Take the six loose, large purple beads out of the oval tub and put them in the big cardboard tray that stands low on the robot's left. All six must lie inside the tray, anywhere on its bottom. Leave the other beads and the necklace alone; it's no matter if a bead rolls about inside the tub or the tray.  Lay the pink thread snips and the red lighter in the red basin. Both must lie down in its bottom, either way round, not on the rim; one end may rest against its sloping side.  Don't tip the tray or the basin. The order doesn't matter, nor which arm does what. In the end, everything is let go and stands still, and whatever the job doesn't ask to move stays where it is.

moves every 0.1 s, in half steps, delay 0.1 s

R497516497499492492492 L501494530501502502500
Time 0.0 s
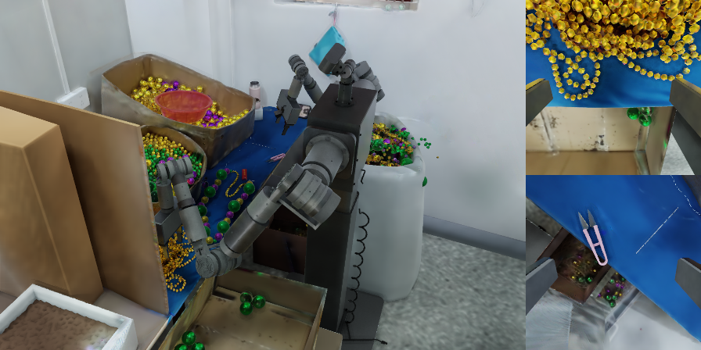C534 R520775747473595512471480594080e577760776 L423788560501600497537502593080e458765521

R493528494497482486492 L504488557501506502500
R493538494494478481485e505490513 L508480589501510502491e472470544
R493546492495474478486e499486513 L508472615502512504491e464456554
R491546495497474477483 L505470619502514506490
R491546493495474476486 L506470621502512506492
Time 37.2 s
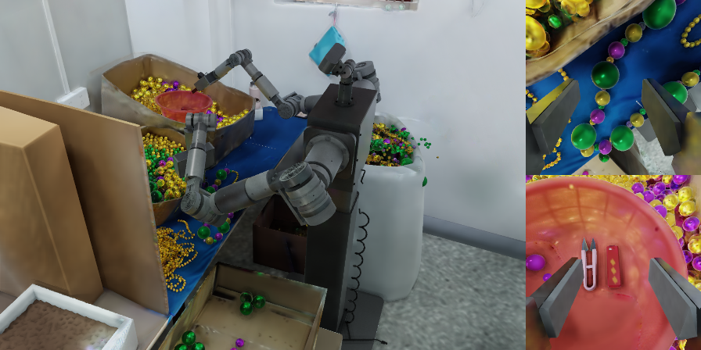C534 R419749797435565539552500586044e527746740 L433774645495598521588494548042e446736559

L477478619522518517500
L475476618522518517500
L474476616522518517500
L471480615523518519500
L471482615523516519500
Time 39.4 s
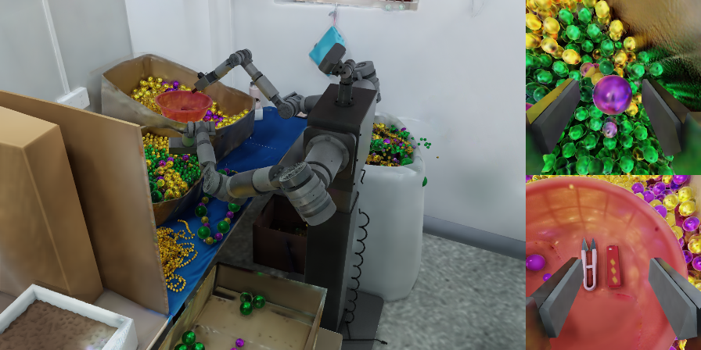C534 R419749797435565539552500586044e527746740 L415784702479577561597511519042e460736582

L502512499
L502504499
hold
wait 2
L500500500502500499495
L500500500502500499495
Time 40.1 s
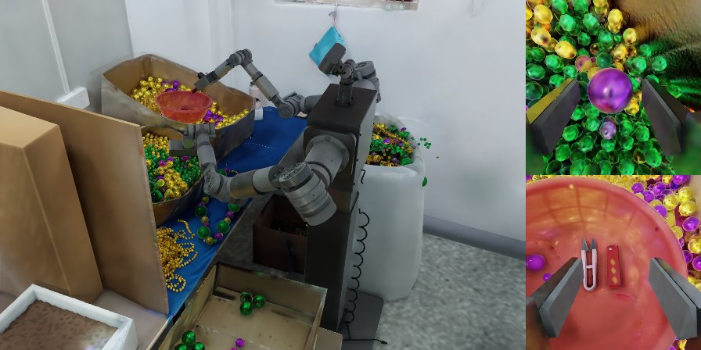C534 R419749797435565539552500586044e527746740 L415786702479577561598511519040e460737582

L499502498500500500489
L500500500500500500489
L500500500500500500489
L500500500500500500489
L500500500500500500489
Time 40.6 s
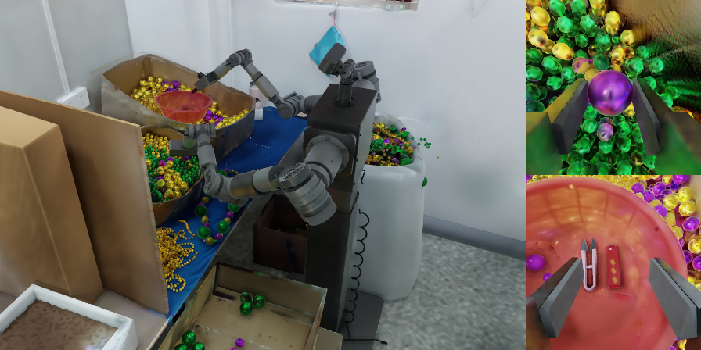C534 R419749797435565539552500586044e527746740 L415786703480576561598511519029e460737582

L498500501500500500495
L500500500500500500495
L500500500500500500495
L500502500500500500505
hold
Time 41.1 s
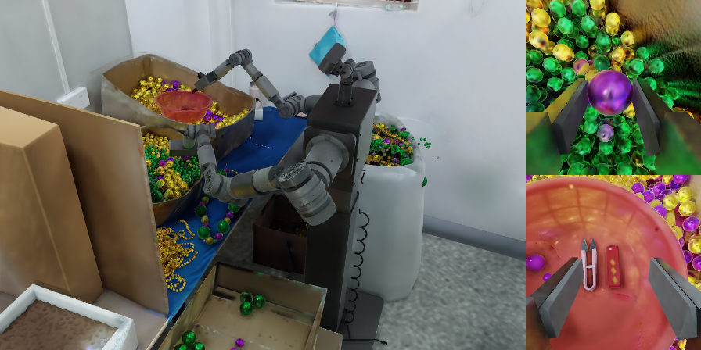C534 R419749797435565539552500586044e527746740 L415786703479576561598511519029e460737582

hold
L500480500
L500460500
L504442488496494495500
L508430477490490491500
L519440445485488489500
L527454413481486484500
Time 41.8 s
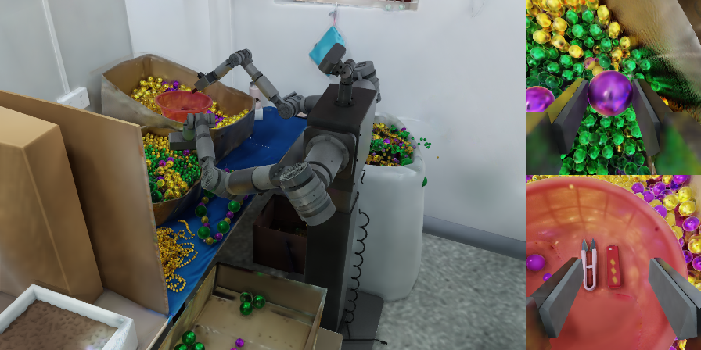C534 R419749797435565539552500586044e527746740 L418776698481582555597506523029e458732581

L530484397481486484500
L525510386481482484500
L529518385480482482500
L531518384477484481500
L529518385478484483500
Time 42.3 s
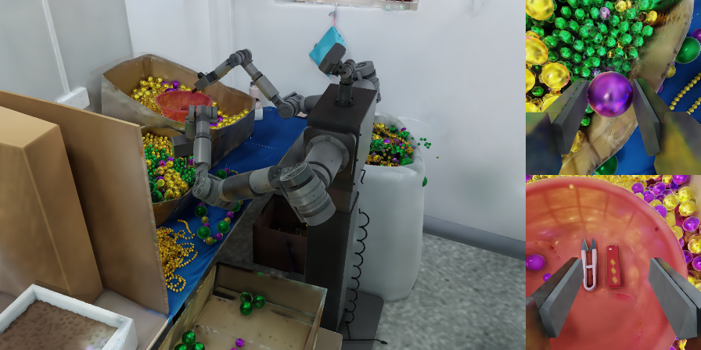C534 R419749797435565539552500586044e527746740 L427773669489593535593497538029e452734572

L529518387480482482500
L531520384477482481500
L531518384478484483500
L531518384480484482500
L531520384479482480500
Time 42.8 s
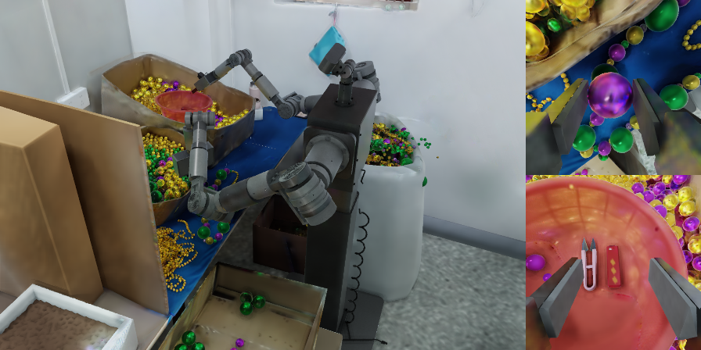C534 R419749797435565539552500586044e527746740 L437778634503599511583491555029e449742559

L531522384477482481500
L532520383478482483500
L531520384478482483500
L531520384477482481500
L532520383477482481500e488512418
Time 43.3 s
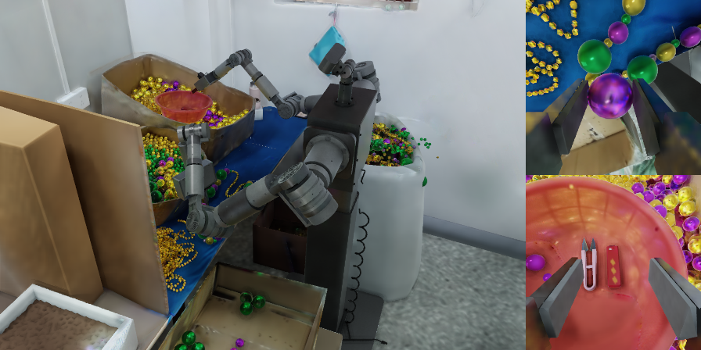C534 R419749797435565539552500586044e527746740 L446783603521597491570491571029e449749545

L532520383480482482500e485502405
L529522374476482484500
L534528381475482482500
L541536388477482481500e503506402
L544542391477482481500e504496393
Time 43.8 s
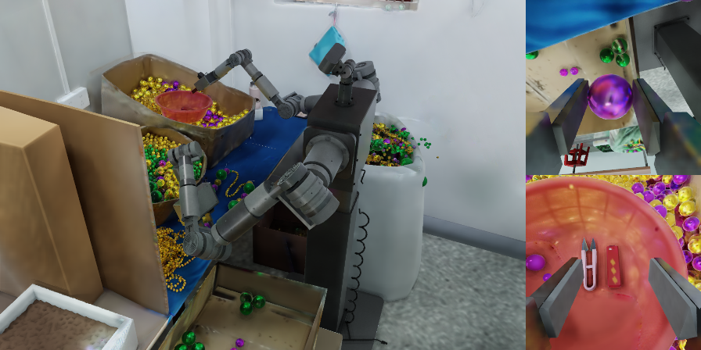C534 R419749797435565539552500586044e527746740 L456789573540589477556495582029e450754523

L543550388481488490500
L548560396490496497500
L555570406494500500500e532508394
L560576415494500502500e535504401
L560582419493500503500
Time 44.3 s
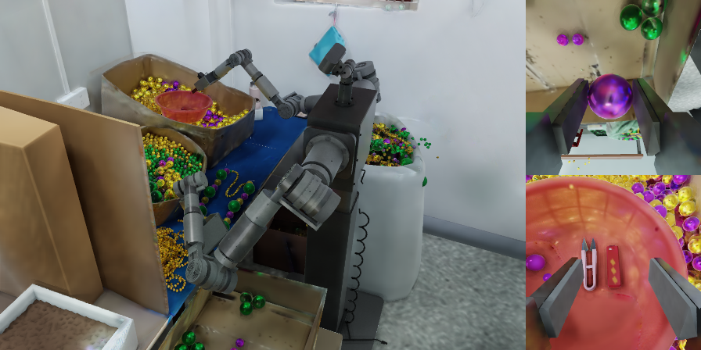C534 R419749797435565539552500586044e527746740 L469805548544585472552502585029e457757498

L563588427492502501500
L561596437494502500500
L555602443494502502500
L546608453500502506500
L539614463507500508500e582540452
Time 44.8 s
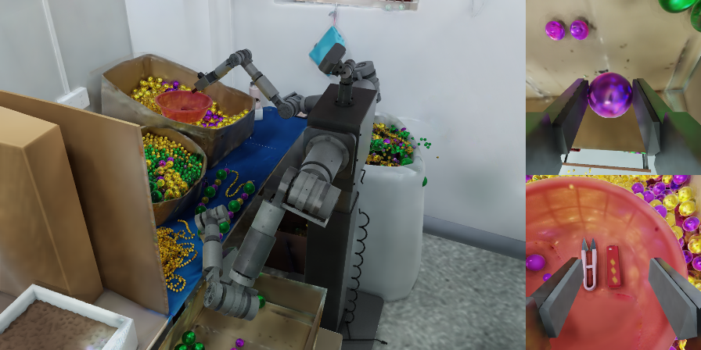C534 R419749797435565539552500586044e527746740 L480829535540586469553507585029e469763483

L528614469508500510500e582540462
L527616481508498510500
L519588484505500507500
L514562488502500506500
L506530493502500504514e526514496
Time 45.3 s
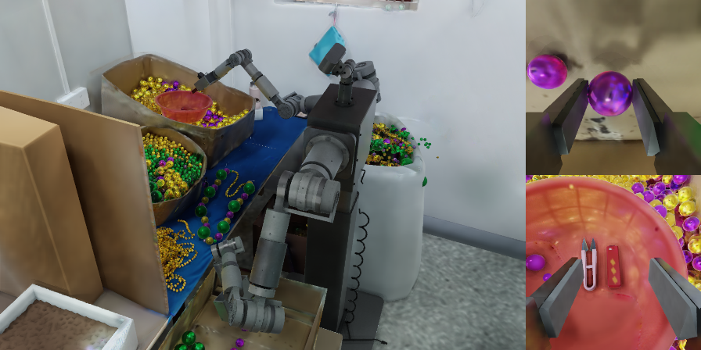C534 R419749797435565539552500586044e527746740 L485856530531592476552505585029e485770475

L507508495499500498513e517510500
hold
hold
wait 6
L499470503498500496500
L497440503495500493500
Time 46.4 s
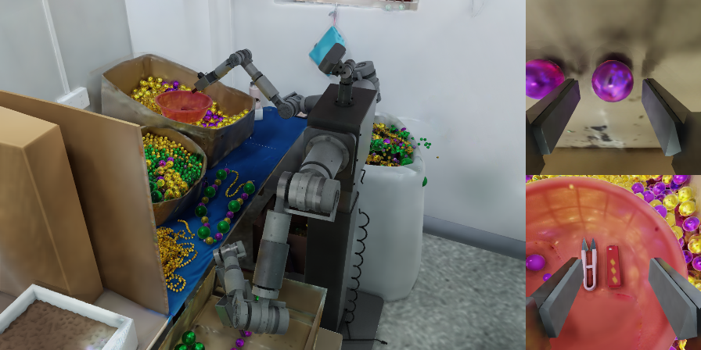C534 R419749797435565539552500586044e527746740 L486857528532591475552505585042e486771475

L489408511493500492500
L485384517491500489500
L472382531494502490500
L460384540497502493500
L449390551500500496500
